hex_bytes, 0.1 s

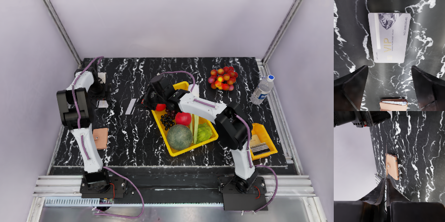R -148 805 504, -75 56 35, 57 82 -8, 0. L -364 931 597, -2 98 18, 100 2 1, 71. Camera 963, -1 86 50, 100 1 0

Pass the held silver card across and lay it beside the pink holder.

800800800800800800FFF8008008007F97F47FF2FC
